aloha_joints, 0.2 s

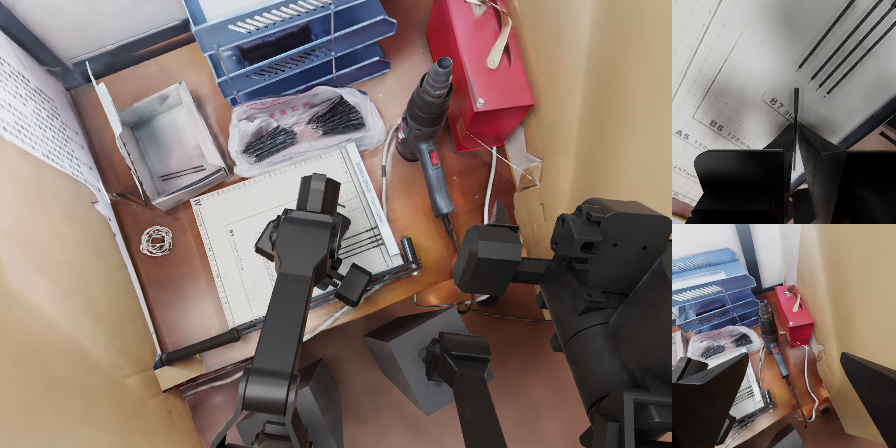R joints -33 51 101 -85 -1 0, 137 -237 405, 70 -43 -57, -53 -85 -1, 86. L joints -36 98 66 -58 0 21, 240 -21 55, 0 0 -100, -84 -55 0, 3. Camera 135 -10 809, 21 -10 -97, -46 -89 0
[-0.625, 1.709, 1.158, -1.020, 0.002, 0.366, 0.04, -0.581, 0.885, 1.755, -1.479, -0.020, -0.003, 1.00]

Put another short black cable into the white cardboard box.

[-0.622, 1.716, 1.163, -1.022, -0.009, 0.360, 0.00, -0.715, 0.899, 1.772, -1.500, -0.132, -0.084, 1.00]
